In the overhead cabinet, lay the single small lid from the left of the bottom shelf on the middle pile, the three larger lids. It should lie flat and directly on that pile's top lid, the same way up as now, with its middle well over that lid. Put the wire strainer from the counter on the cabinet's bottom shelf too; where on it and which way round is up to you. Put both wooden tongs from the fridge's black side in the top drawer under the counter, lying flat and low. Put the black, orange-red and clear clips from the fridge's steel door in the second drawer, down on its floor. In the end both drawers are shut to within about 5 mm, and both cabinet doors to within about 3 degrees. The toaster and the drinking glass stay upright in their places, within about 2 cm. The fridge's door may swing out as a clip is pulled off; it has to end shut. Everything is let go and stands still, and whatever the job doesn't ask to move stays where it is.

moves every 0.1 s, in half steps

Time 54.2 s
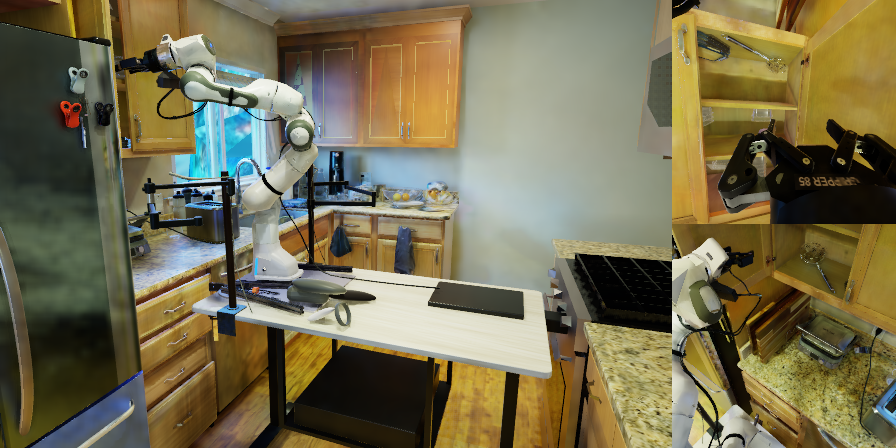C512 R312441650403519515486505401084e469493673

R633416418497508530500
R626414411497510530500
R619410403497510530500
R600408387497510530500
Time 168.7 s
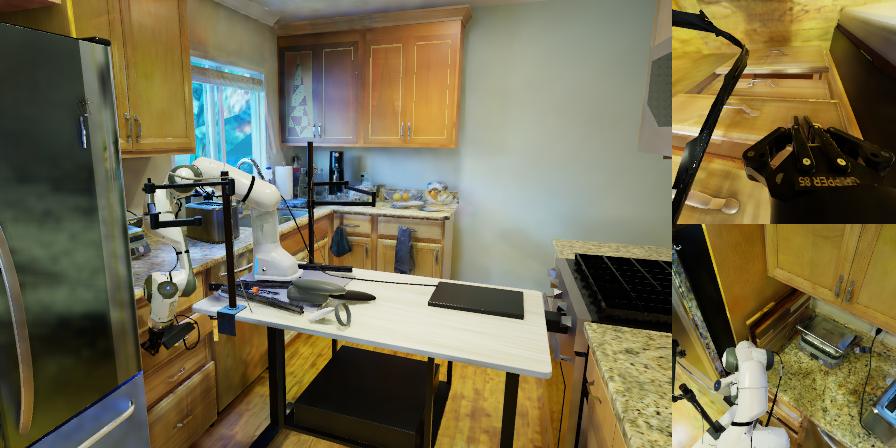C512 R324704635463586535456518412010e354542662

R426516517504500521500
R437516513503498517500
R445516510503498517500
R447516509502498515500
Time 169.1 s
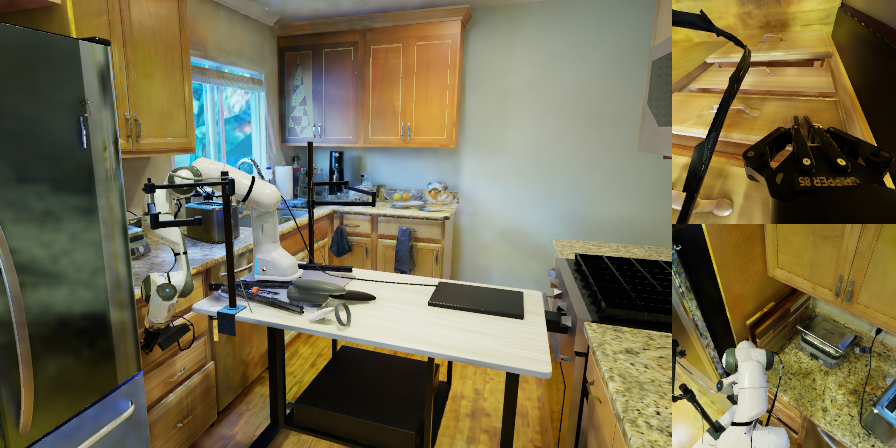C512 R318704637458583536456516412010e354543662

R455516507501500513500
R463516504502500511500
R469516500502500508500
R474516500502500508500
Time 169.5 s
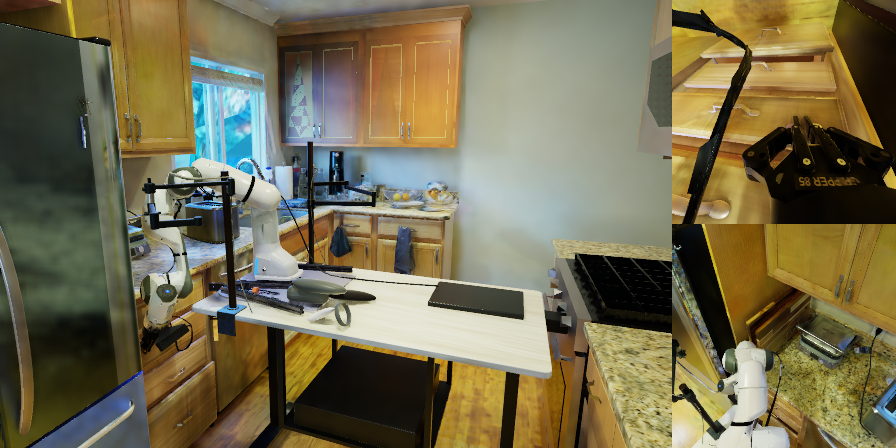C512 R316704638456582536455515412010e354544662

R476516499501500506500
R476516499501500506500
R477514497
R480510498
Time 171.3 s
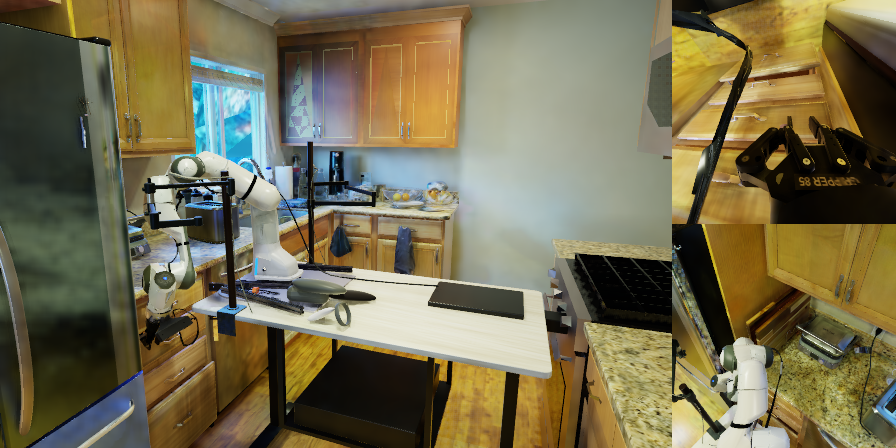C512 R327694630466588534445512417035e356534663

R563462499493504481540
R554470500495502484540
R547476500497500488535
R542480500497498488526
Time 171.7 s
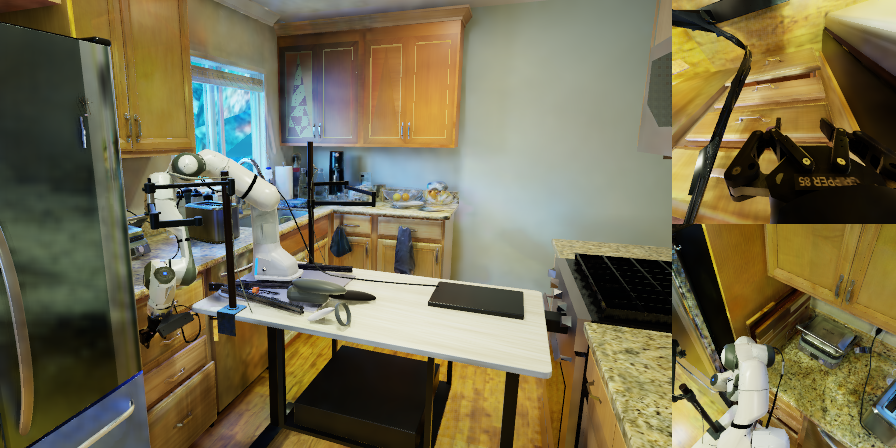C512 R329692631469589534444512418071e357531665

R541482498498498489517
R540480496498498489509
R532482499499500491500
R522484501499500494500
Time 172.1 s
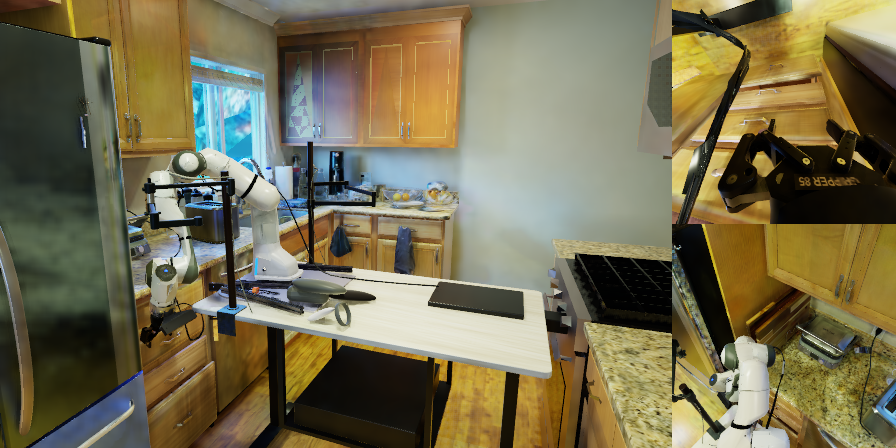C512 R333691630472590533445513417084e357530665

R508490502
R502496503
R498502501
R499506498
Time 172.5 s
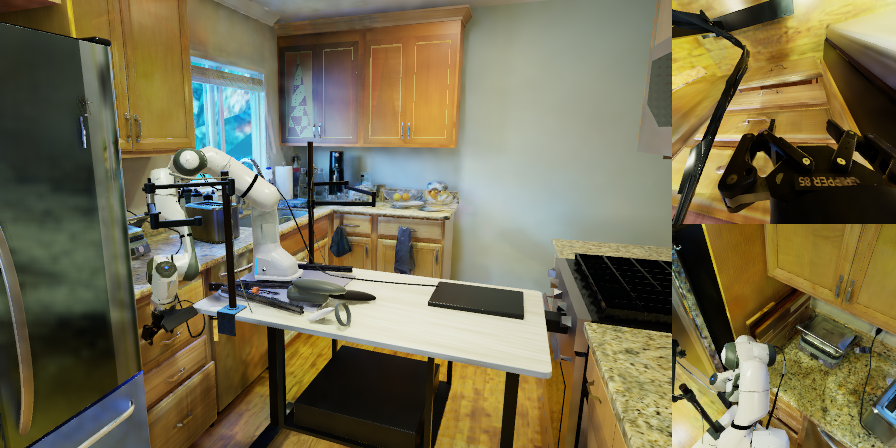C512 R334689631474591533445514417084e357528666

R500506496
R500506496
R500506496
R498506497
R498506497
R498506497
R498506497
R498506497
R498506497
R498506497
R498504497
hold
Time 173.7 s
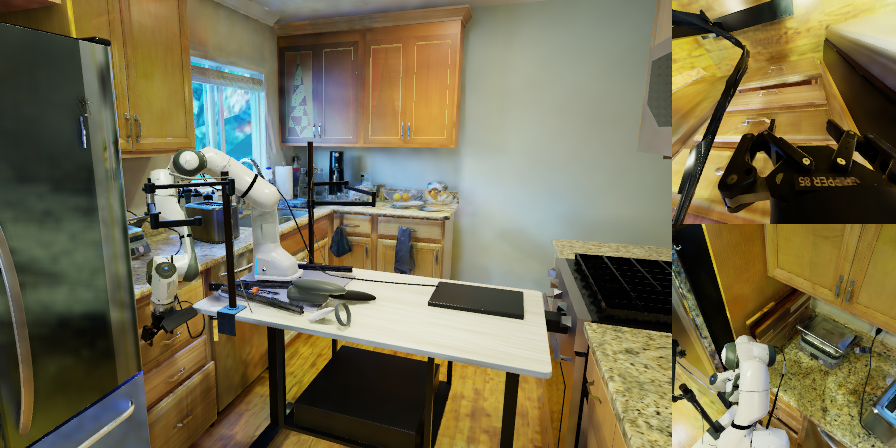C512 R334690630474591532445514417084e357528666

hold
hold
hold
hold
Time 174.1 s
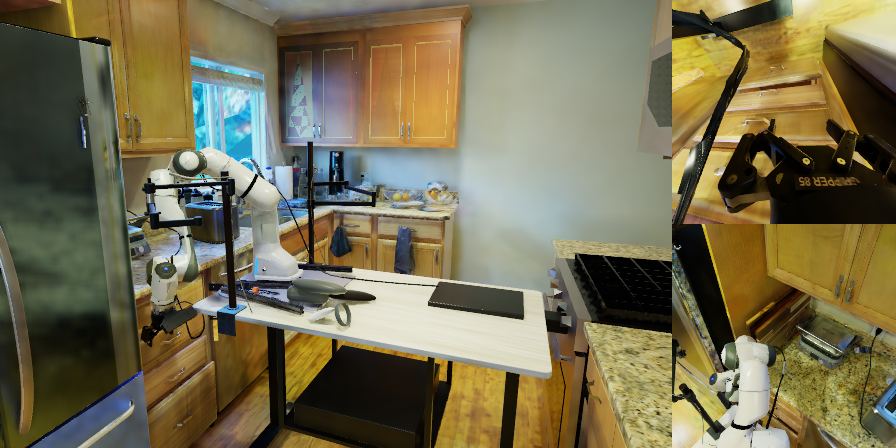C512 R334690630474591532445514417084e357529666

hold
hold
hold
hold
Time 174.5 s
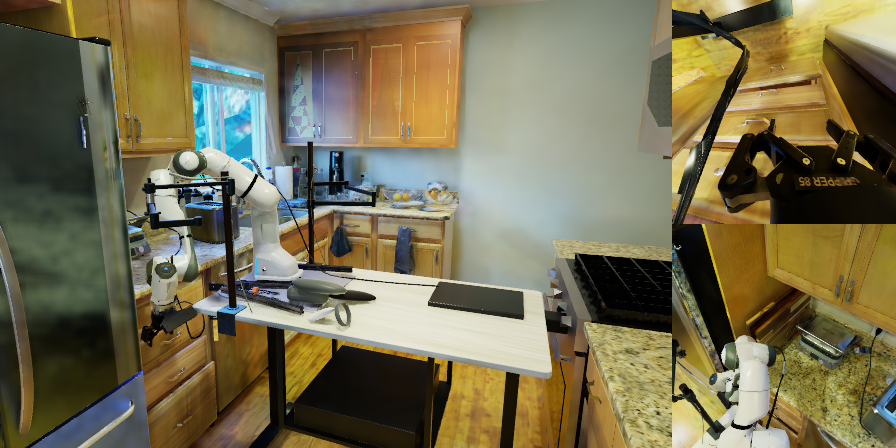C512 R334690630474591532445514417084e357529666

hold
hold
hold
hold
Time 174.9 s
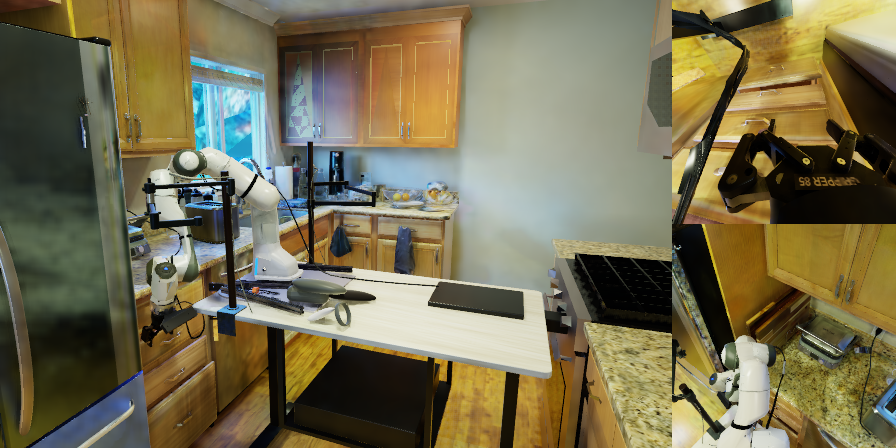C512 R334690630474591532445514417084e357529666

done
